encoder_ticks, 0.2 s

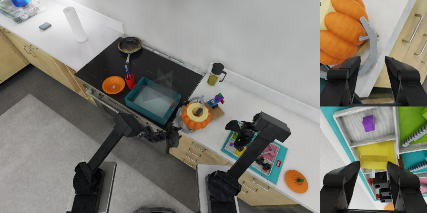R joints -33 33 31 -24 31 -54, 244 -513 58, -17 -17 -97, 68 -73 1, 44. L joints -50 51 20 19 -42 37, 325 -143 59, 37 -77 -52, -83 -3 -56, 41. Camera -99 -23 1082, 51 2 -86, 5 -100 1
1669,2422,2397,1770,2402,1433,44,1477,2629,2273,2266,1572,2463,41

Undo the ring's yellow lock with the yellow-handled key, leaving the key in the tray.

1661,2436,2389,1761,2401,1440,0,1477,2629,2273,2266,1572,2463,40
